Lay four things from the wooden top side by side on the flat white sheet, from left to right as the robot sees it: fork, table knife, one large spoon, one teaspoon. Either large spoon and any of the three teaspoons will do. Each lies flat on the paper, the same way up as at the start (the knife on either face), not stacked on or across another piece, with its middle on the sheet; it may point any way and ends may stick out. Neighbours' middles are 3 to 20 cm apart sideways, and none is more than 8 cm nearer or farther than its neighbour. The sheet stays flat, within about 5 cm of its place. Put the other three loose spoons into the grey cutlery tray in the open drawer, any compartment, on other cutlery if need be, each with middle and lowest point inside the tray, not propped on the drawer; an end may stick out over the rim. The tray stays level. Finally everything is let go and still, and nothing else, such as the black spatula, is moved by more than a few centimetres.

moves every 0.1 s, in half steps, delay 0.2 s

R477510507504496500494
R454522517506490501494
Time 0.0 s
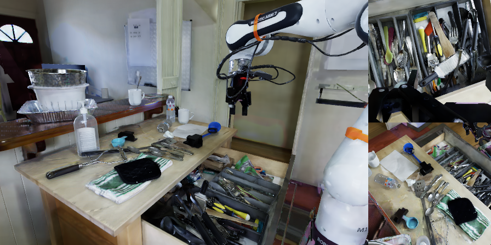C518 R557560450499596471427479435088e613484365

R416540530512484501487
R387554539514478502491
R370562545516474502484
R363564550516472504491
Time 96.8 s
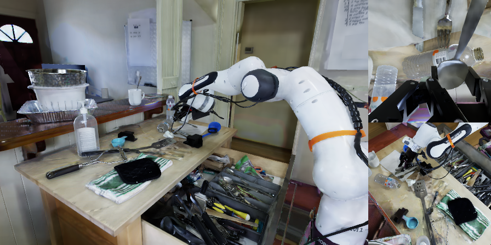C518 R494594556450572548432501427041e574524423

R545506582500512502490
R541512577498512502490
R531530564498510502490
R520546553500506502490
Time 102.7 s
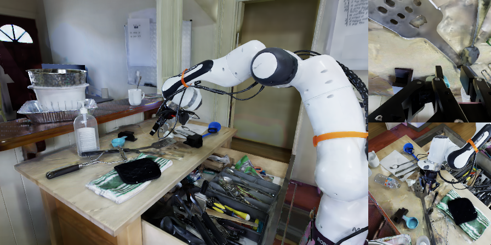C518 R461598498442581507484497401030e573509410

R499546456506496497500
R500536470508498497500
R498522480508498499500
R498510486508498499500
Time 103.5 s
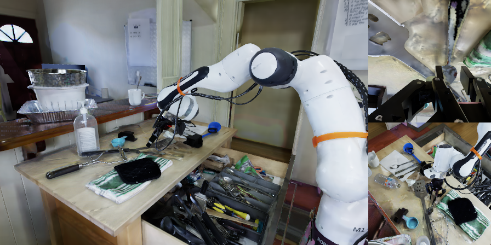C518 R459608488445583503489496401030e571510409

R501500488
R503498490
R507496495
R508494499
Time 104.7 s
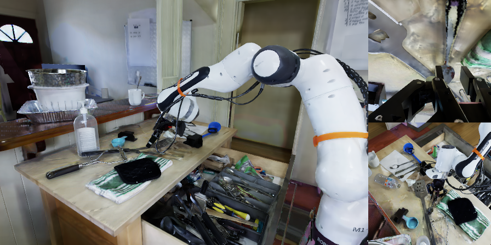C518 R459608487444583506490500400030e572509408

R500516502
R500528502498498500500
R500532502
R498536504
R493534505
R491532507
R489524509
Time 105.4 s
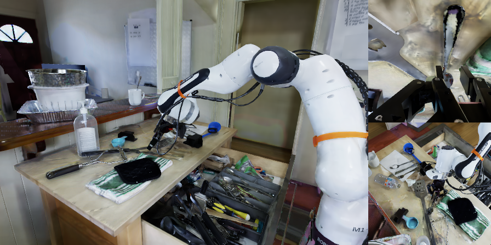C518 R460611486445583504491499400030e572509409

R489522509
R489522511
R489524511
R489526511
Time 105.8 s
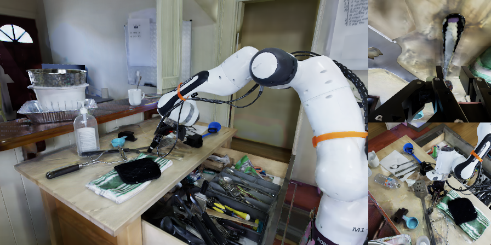C518 R461614485446584504491499400030e571510410

R489522511
R489516511
R489510511
R489506511
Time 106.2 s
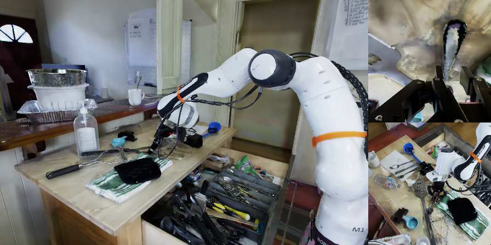C518 R461617485446584504492499400030e571511410

R489506509
R489504507
R491502507
R493500505
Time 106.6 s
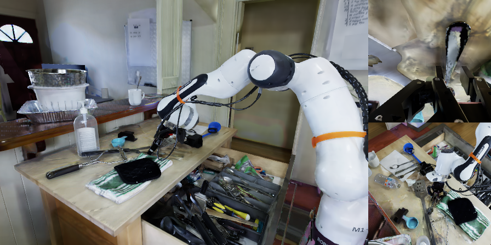C518 R460617486445583505491500400030e571512411

R496500503
hold
hold
hold
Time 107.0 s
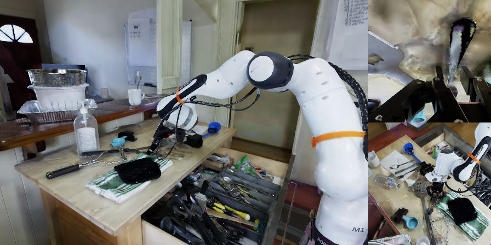C518 R459617487444583505491500400030e570513412

R502502496500498500471
R502500496500498500471
R502502496500500498473
R502502496498500498484
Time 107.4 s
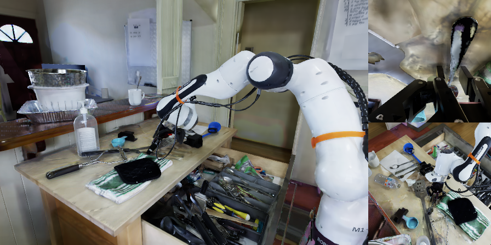C518 R459617487444583505491500400016e570513412

R502502496498500498490
R502502496498500498490
R502502496498500498490
R502502496
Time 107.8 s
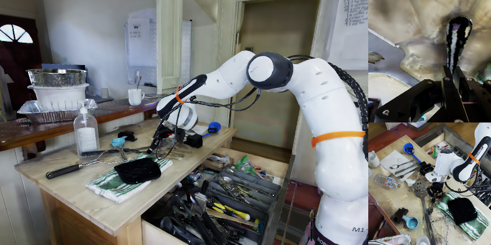C518 R459617487444583505491500400010e570513412

R502502496
R502502496
R502502496
R502490496
R502478498
R502440498
R504402502
R505368505
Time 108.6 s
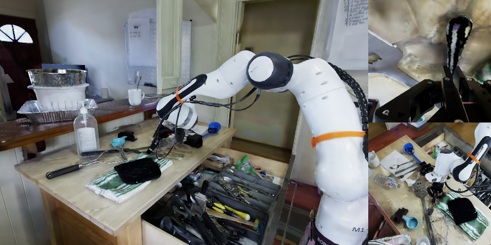C518 R459617486444583503492499400010e570513411

R508348503
R508384501
R510426501
R508468501
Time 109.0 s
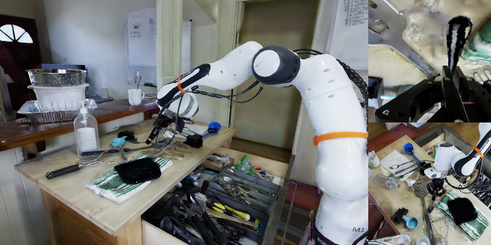C518 R458602487444583503493498400010e572508408

R508492503
R508498503
R505496505
R504494502
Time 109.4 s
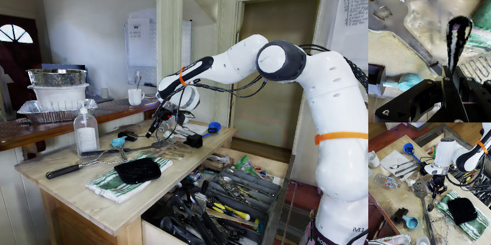C518 R459596486444583503492498400010e574505405

R502492502
R502492502
R502492502
R502494502
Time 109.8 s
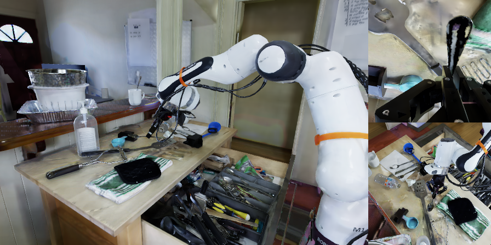C518 R459596487445583503492499400010e574505405

R502496500
hold
hold
hold
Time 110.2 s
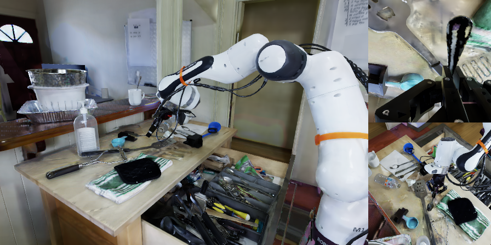C518 R459595487445583504492499400010e574505405

hold
hold
hold
hold
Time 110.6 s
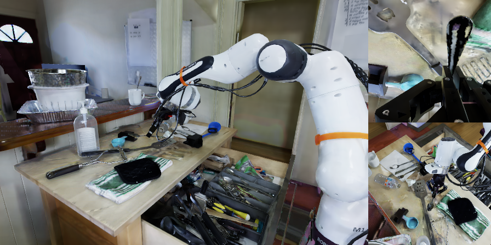C518 R459595487445583504491499400010e574505405

hold
R515498524500506502490
R532498548500512502490
R560500584500522500490
R580500608498530502490
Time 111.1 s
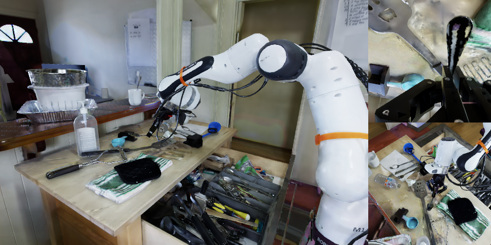C518 R460595488445583506490500400010e574505405

R590498624498534502490
R591496630498534502490
R585496631498534504490
R579496634498534504490
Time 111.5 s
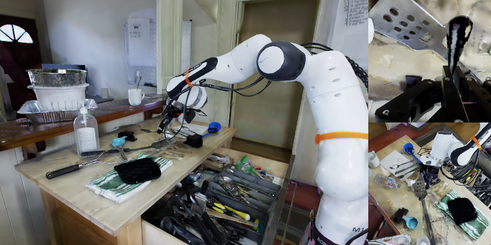C518 R473595503447584514475501403010e576505407

R572500636498534504490
R570506637498534504490
R566512637498532504490
R564514635500530502490
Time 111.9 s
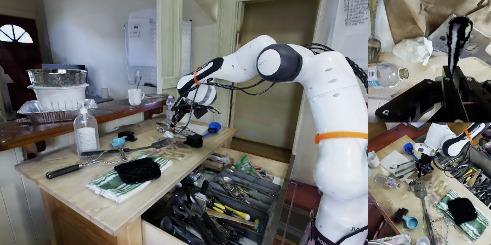C518 R490593524451583525455501411010e579507410

R561514632500528502490
R559514628498528502490
R556514624498526502490
R554516619496524502490
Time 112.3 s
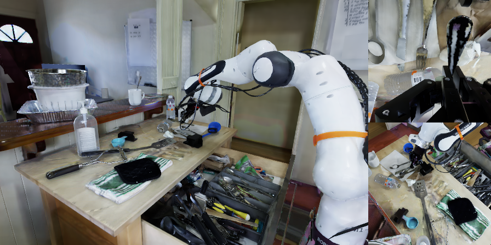C518 R501592539455583533442501418010e579511415

R553518613496522502490
R551518609496522502490
R548518602496520502490
R547520598496520500490
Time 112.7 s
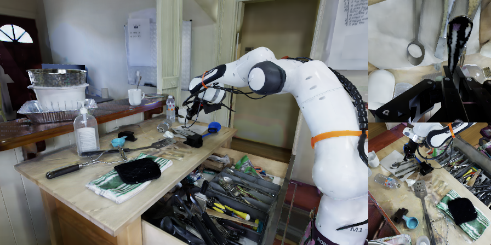C518 R512592555460582540431501428010e579517421

R541528592496518500490
R536538587496518500490
R524558569496512500490
R515576556496506500490
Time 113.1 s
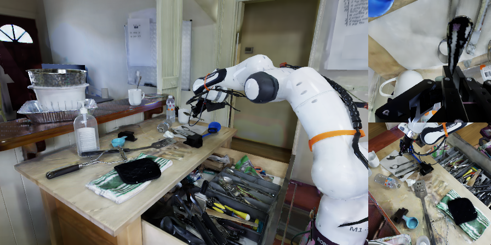C518 R520592567465582545423501437010e579525426

R505584541
R502586531
R499578524
R497570522
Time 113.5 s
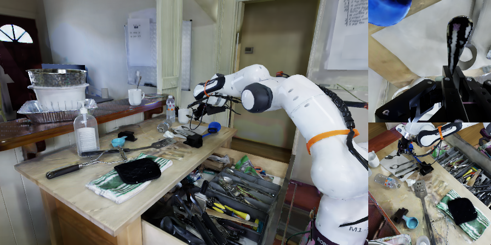C518 R523600573467583546420501440010e579533431

R498560520
R498556520
R498550518
R498548516
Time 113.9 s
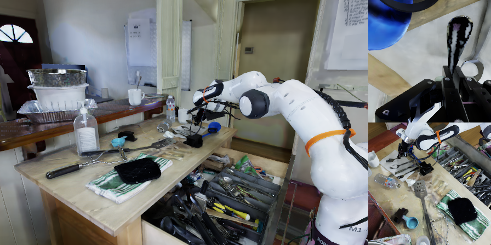C518 R523608574468584545420501440010e578539433

R498542516
R496536514
R496528514499498506490
R496522514499498506490
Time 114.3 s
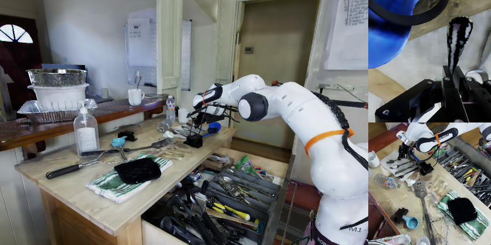C518 R524613574469584545420502441010e578541434

R496518514499498506490
R497518512499498506490
R497520512499498506490
R497520512499496506490
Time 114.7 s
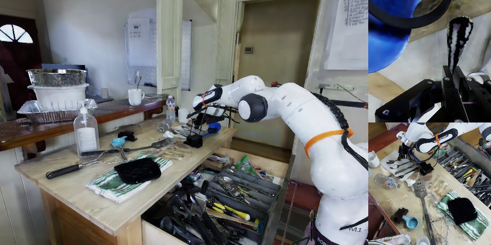C518 R524614575469584545420502441010e578542434

R497516512
R497508510
R495498505
R496496502
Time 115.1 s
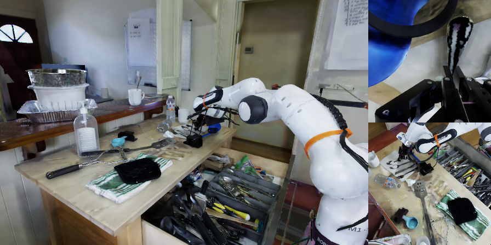C518 R524617576467583545419500441010e579544435

R494496497
R497496496
R499498494
R501500494
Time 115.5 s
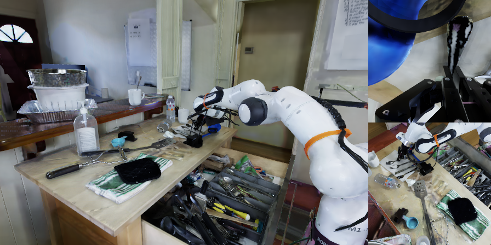C518 R523616577466582545420500440010e579546436

R501500494
R501500494
R500498496
R500498496
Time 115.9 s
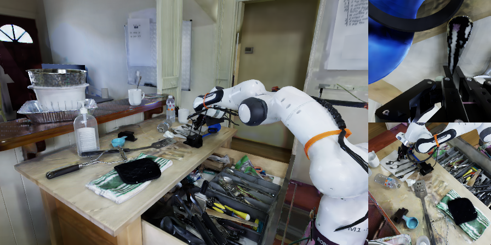C518 R523616577466583545421500439010e579546436

R500498496
hold
hold
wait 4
R502502496498502500514
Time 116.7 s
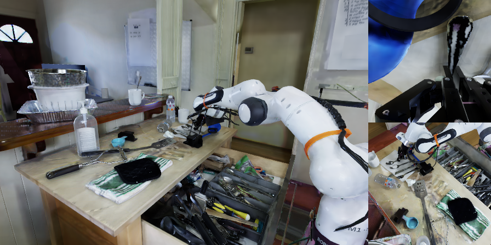C518 R523616576466583544421500439010e579546436

R502502498498502500514
R504502498498502500514
R504502498500502498505
R504502498
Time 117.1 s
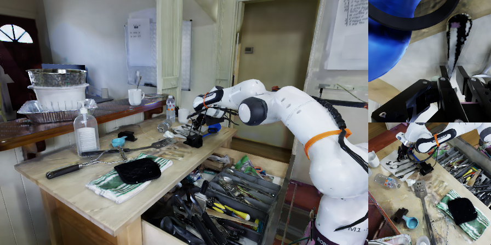C518 R523616576465583544421500439022e579546436

hold
hold
hold
hold
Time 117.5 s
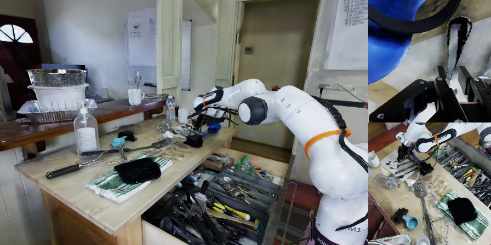C518 R523616576466583544421500439024e579545436

hold
R500500504
R500478504
R500458504
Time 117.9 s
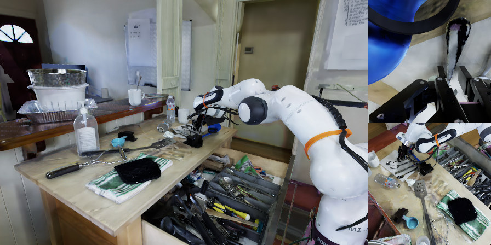C518 R523616576466583544421500439024e579545435

R506432487498498498512
R512414467493496495513
R524406438485492490529
R532402415480490485519
